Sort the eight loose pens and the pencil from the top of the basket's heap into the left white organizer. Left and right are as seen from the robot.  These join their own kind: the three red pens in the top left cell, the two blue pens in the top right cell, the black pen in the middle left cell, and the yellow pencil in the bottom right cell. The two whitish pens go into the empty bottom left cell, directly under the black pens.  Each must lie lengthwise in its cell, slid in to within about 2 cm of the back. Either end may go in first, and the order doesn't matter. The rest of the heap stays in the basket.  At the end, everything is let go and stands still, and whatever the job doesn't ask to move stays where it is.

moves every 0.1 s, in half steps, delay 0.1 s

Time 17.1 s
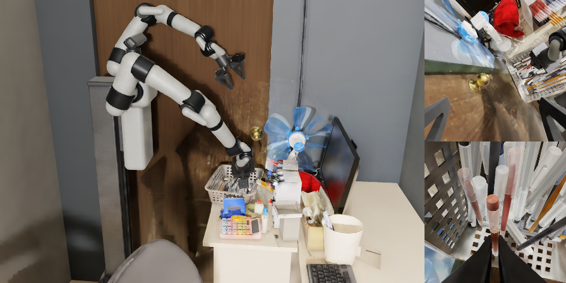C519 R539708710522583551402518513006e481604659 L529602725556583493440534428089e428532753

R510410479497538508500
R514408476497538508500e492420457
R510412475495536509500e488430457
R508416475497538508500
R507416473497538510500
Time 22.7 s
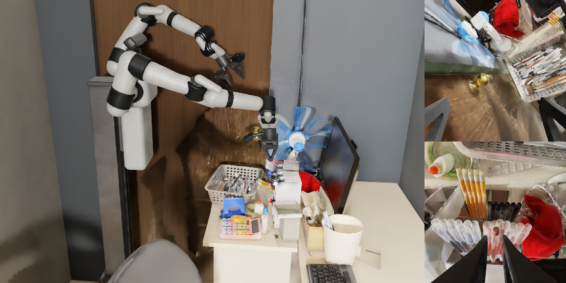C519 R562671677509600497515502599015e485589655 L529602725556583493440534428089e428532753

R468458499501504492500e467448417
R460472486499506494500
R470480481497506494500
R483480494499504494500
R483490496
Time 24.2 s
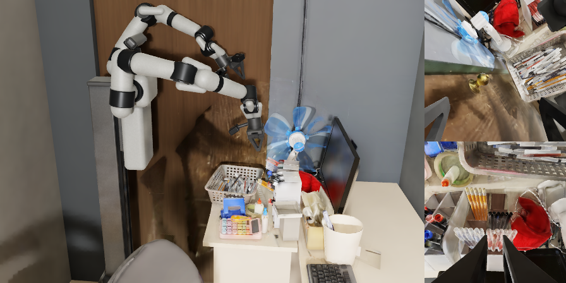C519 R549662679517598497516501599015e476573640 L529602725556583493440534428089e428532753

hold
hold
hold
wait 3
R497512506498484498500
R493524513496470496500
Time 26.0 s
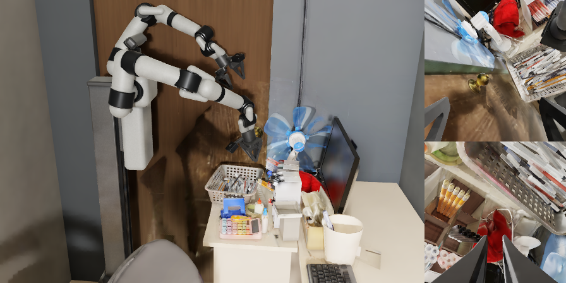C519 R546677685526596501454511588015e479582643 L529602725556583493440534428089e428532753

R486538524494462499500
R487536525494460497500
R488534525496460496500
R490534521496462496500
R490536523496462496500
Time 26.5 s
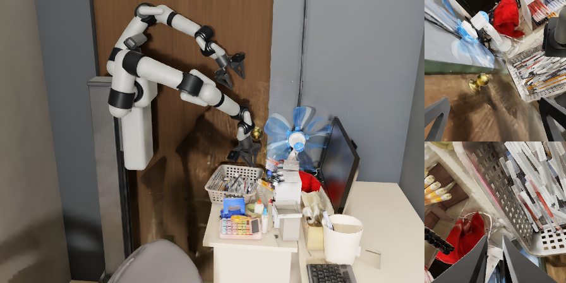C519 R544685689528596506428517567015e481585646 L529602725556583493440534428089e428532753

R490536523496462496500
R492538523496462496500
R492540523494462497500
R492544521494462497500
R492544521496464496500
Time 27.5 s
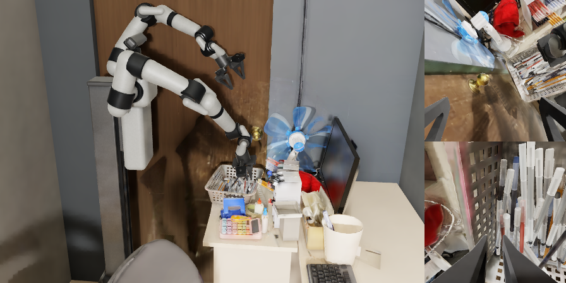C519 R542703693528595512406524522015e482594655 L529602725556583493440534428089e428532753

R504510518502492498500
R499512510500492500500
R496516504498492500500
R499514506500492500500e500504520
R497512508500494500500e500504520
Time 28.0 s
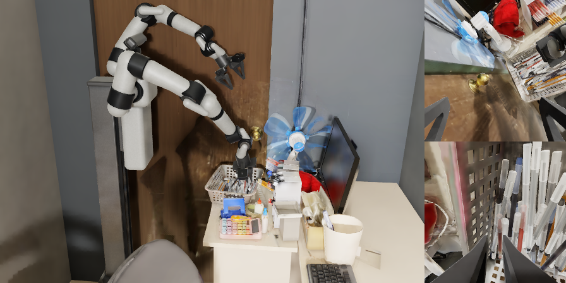C519 R542706694528595514405526516015e482596658 L529602725556583493440534428089e428532753

R499508512500494500500
R503500514
R499502508
R495502507
R497502506
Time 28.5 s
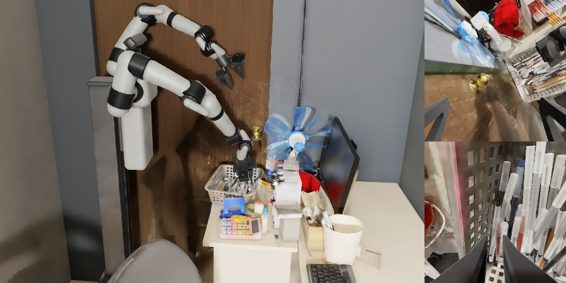C519 R542707694528595514404526514015e482597660 L529602725556583493440534428089e428532753

R499502506
R499502506
R499502506
R499500506
R500500504
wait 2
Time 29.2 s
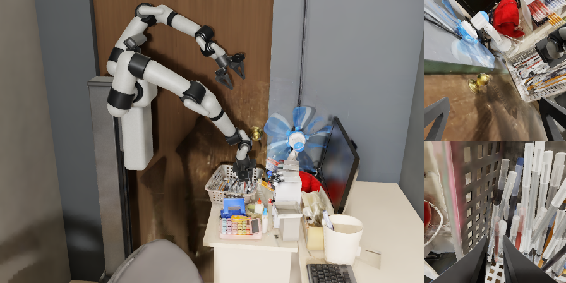C519 R542707695527595514404526513015e482597661 L529602725556583493440534428089e428532753

hold
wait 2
R500506500
R502514500
R502520500
R500520502
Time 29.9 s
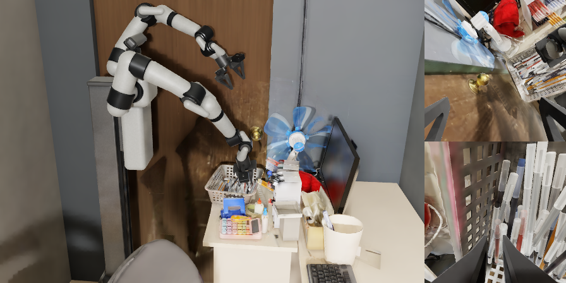C519 R543709695528595514404526513015e482599661 L529602725556583493440534428089e428532753

R500520500
R502520498
R503520494
R502520496
R500514498
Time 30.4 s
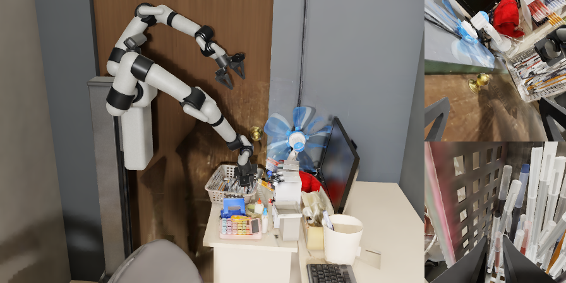C519 R544713695528595515404526514015e482603662 L529602725556583493440534428089e428532753

R496508500
hold
R500502496498498500495
R500502496498498500495
R500502498500500500495
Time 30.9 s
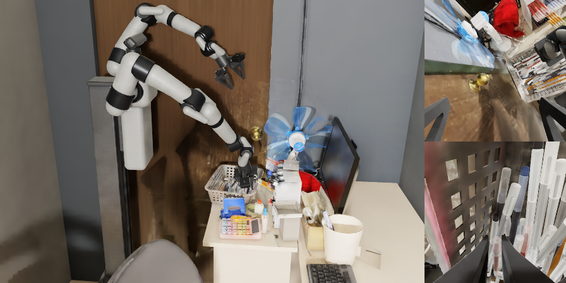C519 R544714695527595515404525513011e482605663 L529602725556583493440534428089e428532753

R498500498500500500495
R500500498500500500495
R502500496500500500495
R500500498500500498495
R500500500500500500495
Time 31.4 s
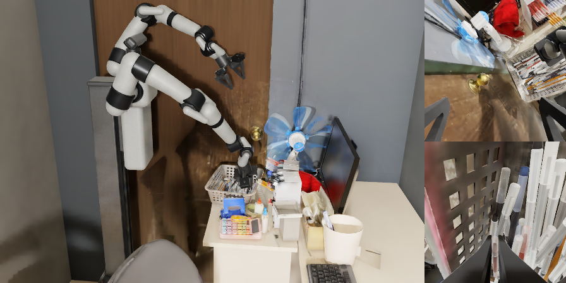C519 R544715695527595515404525513006e482605663 L529602725556583493440534428089e428532753

R498494500500500500509
R496488502
R496484502
R500484500
R503490494
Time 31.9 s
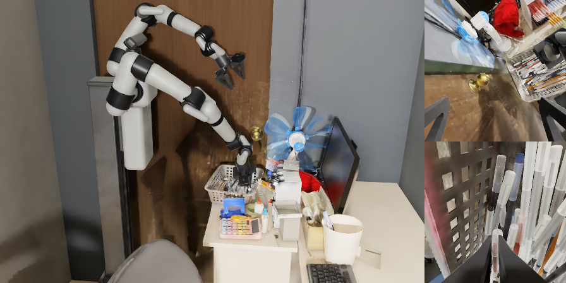C519 R542713697526595516404525511007e482603663 L529602725556583493440534428089e428532753

R506494495
R504498496
R504498498
R504498498
R504498496
R504498496
hold
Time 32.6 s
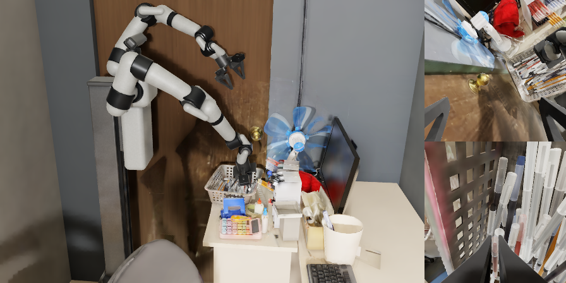C519 R542712696527595516404525512007e482602662 L529602725556583493440534428089e428532753

hold
hold
R500486502
R500472500
R502440498500516502500
R501416494501532506500
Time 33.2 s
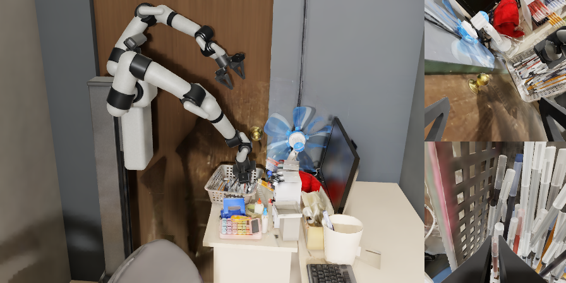C519 R542708696526595515404524514007e482598661 L529602725556583493440534428089e428532753

R503402494503538506500
R503404490501538506500
R501408488501538506500
R501408492503536506500
R499408494503536506500
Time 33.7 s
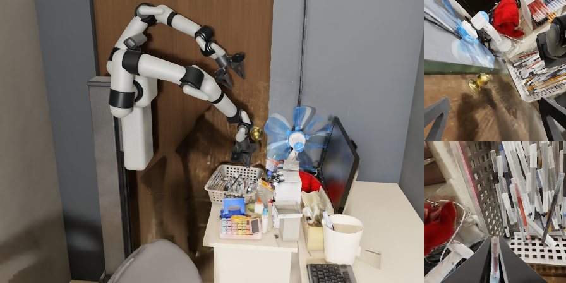C519 R540686695523597508413517546007e481581657 L529602725556583493440534428089e428532753

R499408492501538506500e485454475
R497414492501538506500e487462475
R497424490503538508500
R494444484501538508500
R495454492503538506500
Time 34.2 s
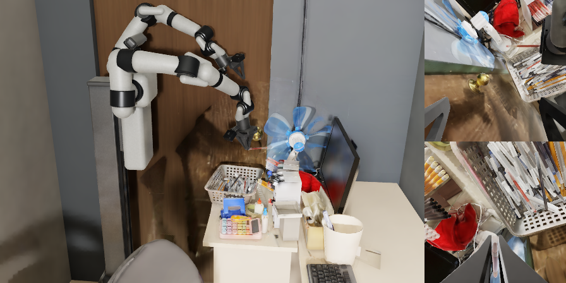C519 R538665694517598502432510573007e478570653 L529602725556583493440534428089e428532753

R495466492503538506500
R495472488503538508500
R493478489503538508500
R493482489501538506500
R495486486501538506500
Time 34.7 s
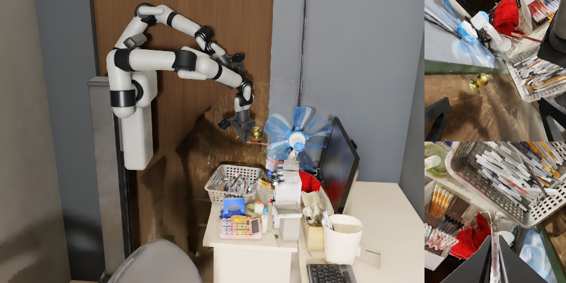C519 R535658693510600500460504592007e475565653 L529602725556583493440534428089e428532753

R497488488503538506500e492494485
R497488486501538506500e492494481
R495490486503540506500
R489492493503538508500
R489492489501538508500
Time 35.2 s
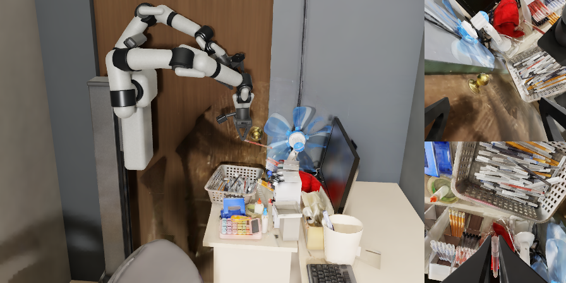C519 R533655691503600500493500600007e473563650 L529602725556583493440534428089e428532753

R493490489501538506500
R491490489501538506500
R497494490500524502500
R501500492500508500500e497502488
R502502496e501504492
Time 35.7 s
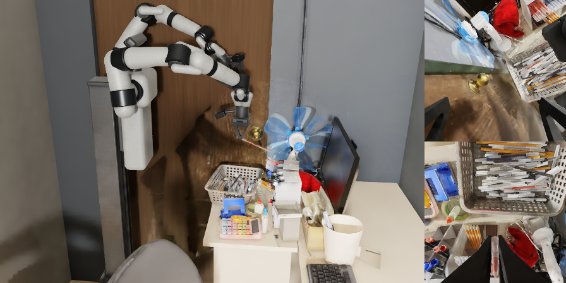C519 R530653689497600501520500598007e471560647 L529602725556583493440534428089e428532753

hold
R502504498
R502504498
hold
hold
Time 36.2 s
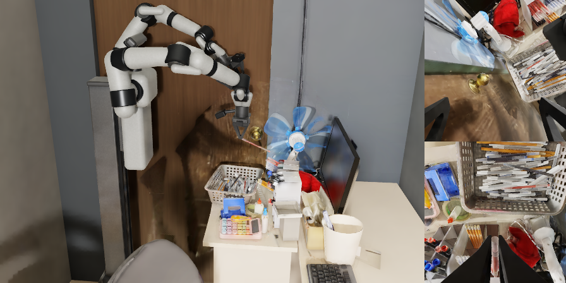C519 R531653689497600501521500598007e471561647 L529602725556583493440534428089e428532753

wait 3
R522518498500498502500
R544536494501498506500
R547542491501500508500
R536540502501498510500
R534528503503498508500
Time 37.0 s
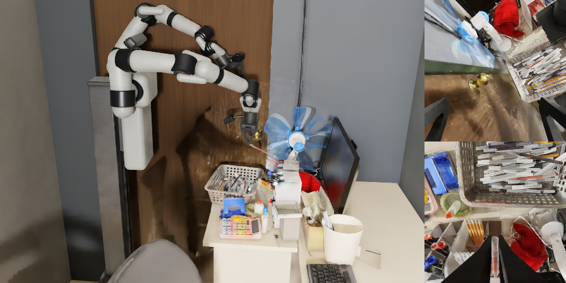C519 R539658686495600501522500598007e476570649 L529602725556583493440534428089e428532753

R534524501503498508500
R534524497501498506500
R534526501
R530528503
R523526510e524548514
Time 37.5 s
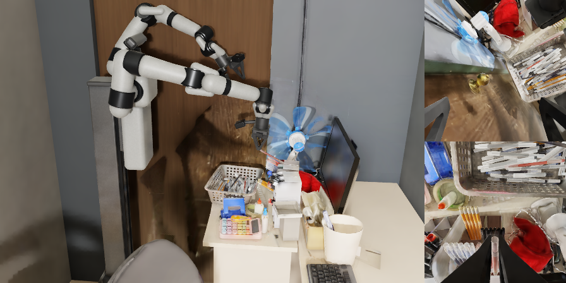C519 R550663683492600502522500598007e483583658 L529602725556583493440534428089e428532753

R511522509
R518522498
R528526483
R515526486500500502514
R501526492498500504507e504546502
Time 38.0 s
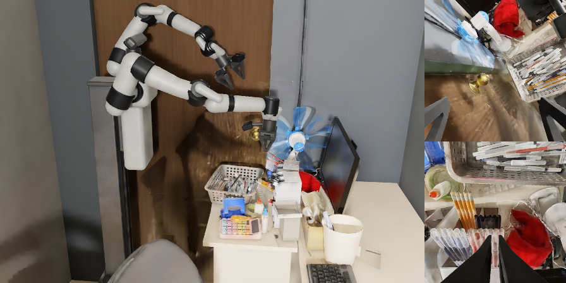C519 R557666683492600502522499598009e488596655 L529602725556583493440534428089e428532753

R495512509
R498498516
R499494512
R501494508
R501494508
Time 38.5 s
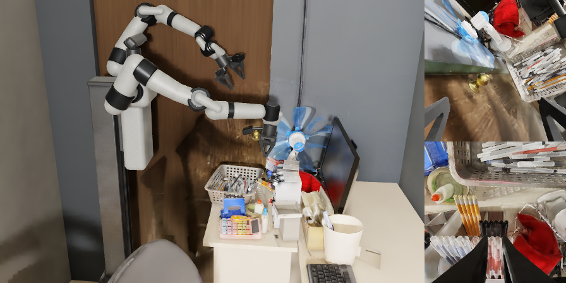C519 R557670682490599500522502598014e488600657 L529602725556583493440534428089e428532753

R469474515
R438454518
R461446492497504494500e469364632
R499434472497510488500e472418583
R515456490497504490500
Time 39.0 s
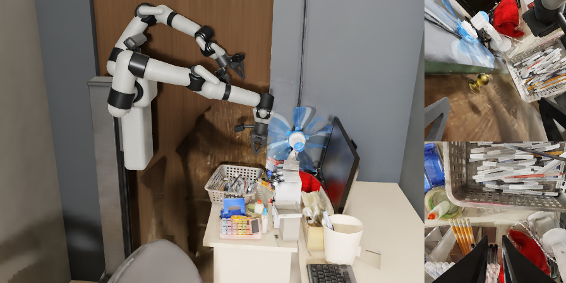C519 R548666686488599502519500598014e485584671 L529602725556583493440534428089e428532753

hold
R496508496
R498504496
R500502496
R500502496
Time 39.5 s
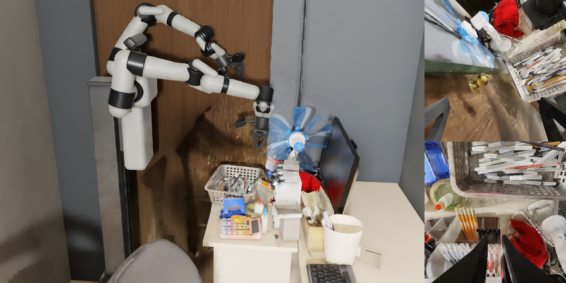C519 R549662686491600503520499598014e484580674 L529602725556583493440534428089e428532753

R500502496
R500502496
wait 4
R506498501e502500496
R521488504501502494500e501500490
R539476512503504486500e499498488
R554466517504506479500e498496482
R559454528506506477500e497494472
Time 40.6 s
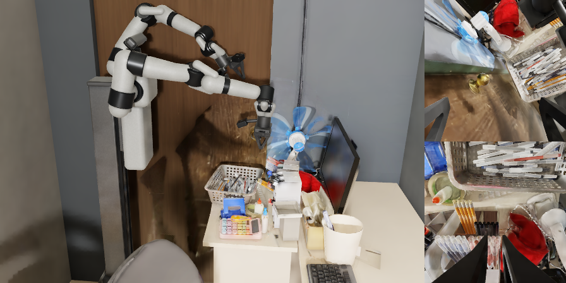C519 R554661687496600502521499598014e484581672 L529602725556583493440534428089e428532753

R554452533506506477500e496492464
R541458530506506481500e496490458
R521468530507508487500e496490456
R501484528505510493500e493488452
R478502522504510500500e491488453
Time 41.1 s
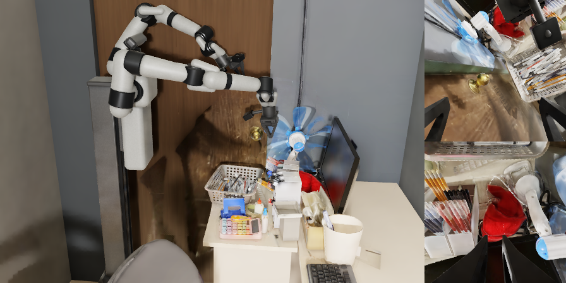C519 R563653696512599507525490596014e483579663 L529602725556583493440534428089e428532753

R459516514505514508500e489488451
R442528502503516514500e487486451
R431538493500518518500e485486455
R422540486498518520500e484486459
R424538482498518520500e484486463
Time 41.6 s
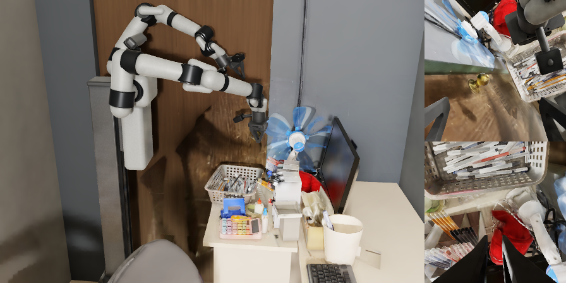C519 R549661699502600507538492592014e481577652 L529602725556583493440534428089e428532753

R432530479498516518500e487488469
R448522481497514514500e489490475
R469510489499510508500e493492487
R489500495500506504500e495494494
R500494500
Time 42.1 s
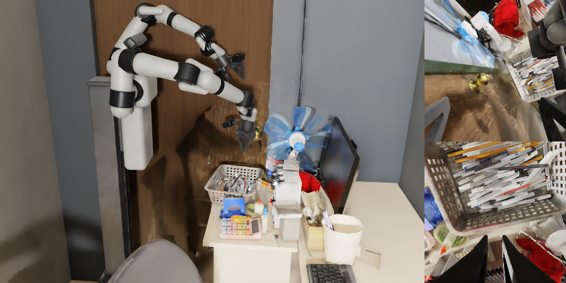C519 R535669696490599506547500588014e478575646 L529602725556583493440534428089e428532753

R502492502
R502492502
R502494502
R502494502
R502496500
hold
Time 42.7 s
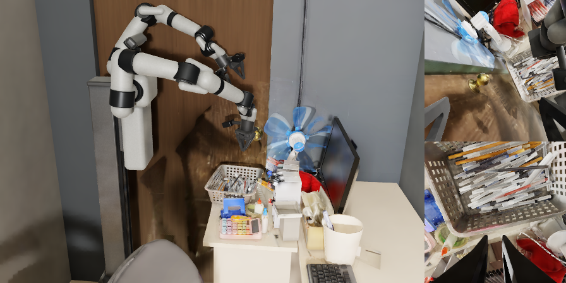C519 R534668696490599506548500588014e478575646 L529602725556583493440534428089e428532753

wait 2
R501512510500516500500
R504528522500530500500
R499538530502534502500
R495542535504534504500
R494542537504534504500
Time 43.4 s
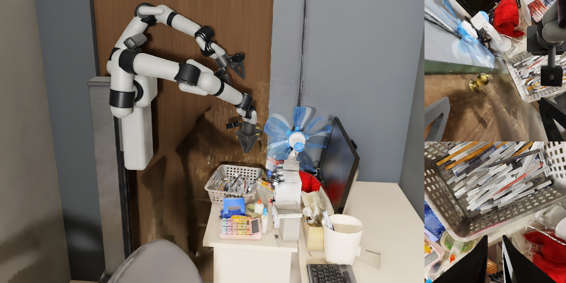C519 R537672697492599508567500574014e479577647 L529602725556583493440534428089e428532753

R497540532502536502500
R497542534502536502500
R498542536502534504500
R498540536504534504500
R501538534504536502500
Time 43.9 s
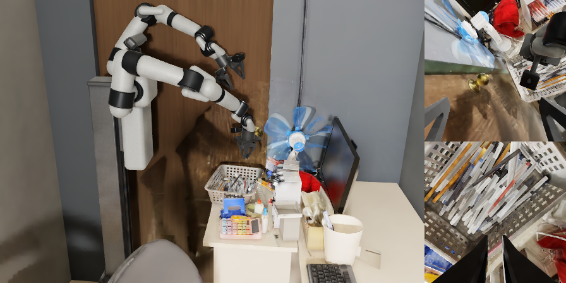C519 R537682704492599512588501548014e481583651 L529602725556583493440534428089e428532753

R502538536504536500500
R502540538502536502500
R500542540502536502500
R502542542504536500500
R501550546504534502500
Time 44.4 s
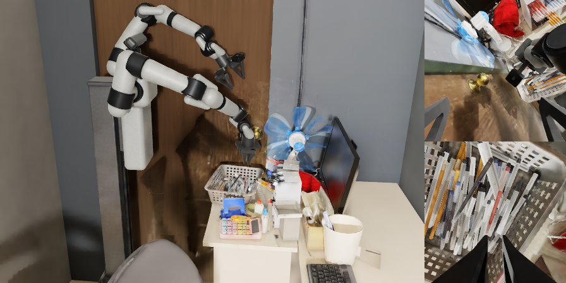C519 R539691710496599515599502516014e483592656 L529602725556583493440534428089e428532753

R503552546504532502500
R498538536502520502500
R495530535502512502500
R503528530502510500500
R505528528502508498500
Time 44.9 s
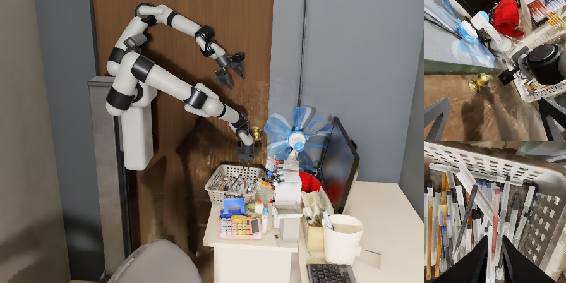C519 R540701718498598517600504494014e484602665 L529602725556583493440534428089e428532753

R500526524500506498500
R502518522500506498500
R504514520
R504512516500502498500
R501510512
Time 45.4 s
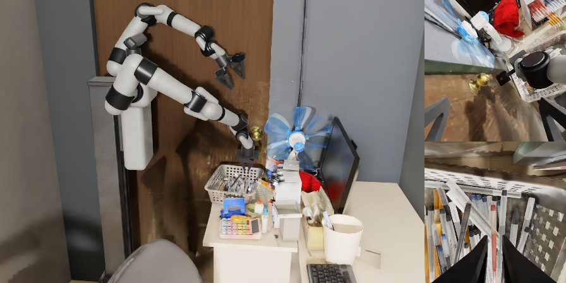C519 R540706721499599517599504488014e483606671 L529602725556583493440534428089e428532753

R501508514502502500500
R501510514
R501510512500502498500
R499508514
R499502512
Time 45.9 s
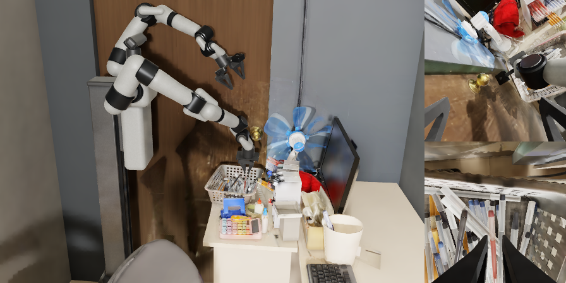C519 R541708723499599517599504485014e483608674 L529602725556583493440534428089e428532753

R501502506
R501502506
R501500506
R501500506
R502500504
hold
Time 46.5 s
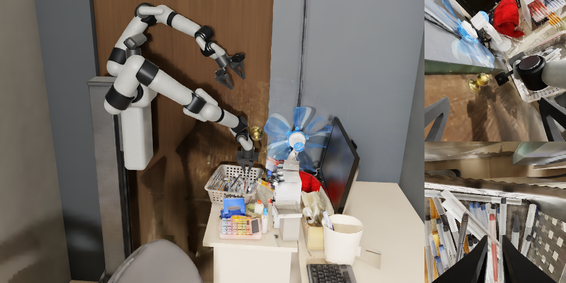C519 R541708723499599517599504485014e482608675 L529602725556583493440534428089e428532753

hold
hold
hold
R500508502
R498516504502496500500
R495520509
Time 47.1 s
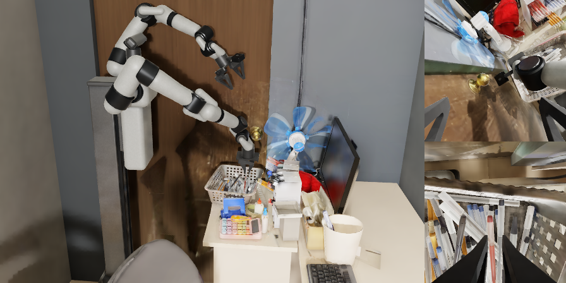C519 R541709724500599517599503486014e482609676 L529602725556583493440534428089e428532753

R493520509500496502500
R493512507
R493510509
R496512504
R494514503
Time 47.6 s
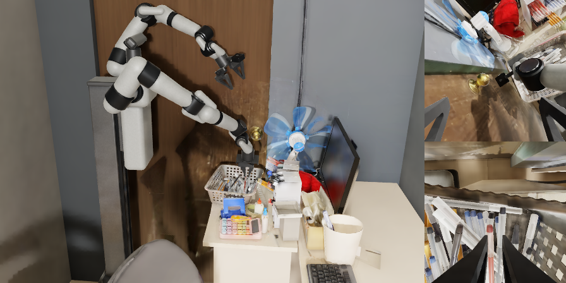C519 R541713725500598517599502488014e481611679 L529602725556583493440534428089e428532753

R492508503
R494506503
R496508502
R494510503e500510498
R494510505e502512496
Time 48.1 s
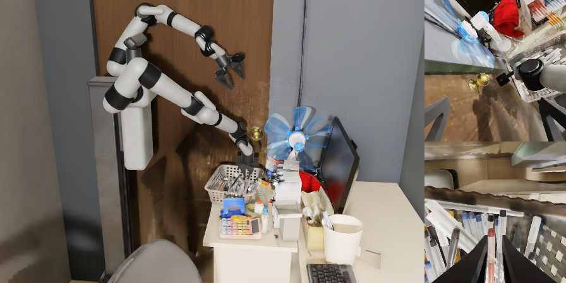C519 R541715725500598517599502488014e481612681 L529602725556583493440534428089e428532753

R494508501
R493506495
R496502496
R496502496
R496502496
R496502496
R496502496
R496502498
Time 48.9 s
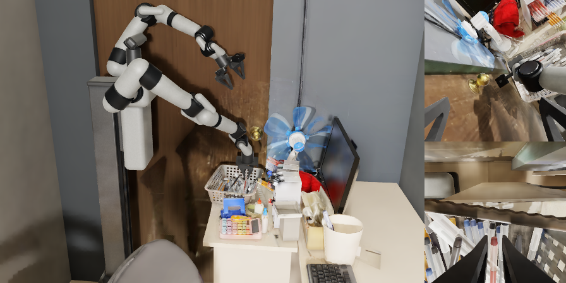C519 R541715727500598519599502489014e481613681 L529602725556583493440534428089e428532753

hold
hold
R498502496
R497502494
R499502492500500500495
R501502492500500500495
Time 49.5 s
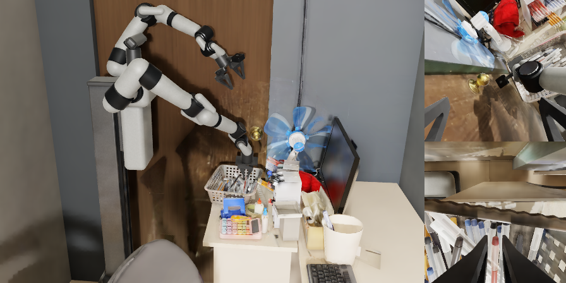C519 R540715727499598518599503490013e481613681 L529602725556583493440534428089e428532753

R503502492500502500495
R504498498502502500495
R504498500502500500495
R504500498500500498495
R502498500500500498495
